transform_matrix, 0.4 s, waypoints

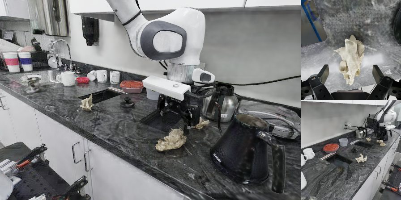R 427 -314 70, 0 -1 -100, -25 -97 0, 88. Camera 10 -465 335, 80 48 -36, 54 -84 7
matrix: 0.969 -0.248 0.001 0.427 -0.248 -0.969 -0.005 -0.314 0.002 0.005 -1.000 0.070; gripper: 0.088

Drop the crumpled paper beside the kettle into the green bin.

matrix: 0.973 -0.231 0.003 0.430 -0.231 -0.973 0.002 -0.315 0.003 -0.003 -1.000 0.023
